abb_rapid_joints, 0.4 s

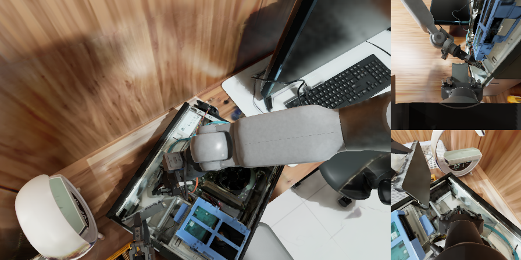R joints 32 77 -101 69 89 -19 -22, 574 106 43, 13 52 -85, 97 -25 0, 13. L joints 149 34 -61 -117 -10 34 -58, 506 163 186, 91 -40 -9, -9 2 -100, 70. Camera 396 90 809, 34 -23 -91, -55 -83 1
T_ROB_R: MoveAbsJ [32.2,77.3,-101.1,68.9,88.7,-18.8,-21.9], vmax, fine, tool0;
T_ROB_R: g_MoveTo 13.2;
T_ROB_L: MoveAbsJ [148.6,33.6,-60.6,-117.3,-10.3,34.1,-58.2], vmax, fine, tool0;
T_ROB_L: g_MoveTo 69.6;

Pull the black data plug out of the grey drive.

T_ROB_R: MoveAbsJ [32.2,77.0,-100.8,69.4,89.0,-19.2,-21.0], vmax, fine, tool0;
T_ROB_R: g_MoveTo 30.0;
T_ROB_L: g_MoveTo 28.3;
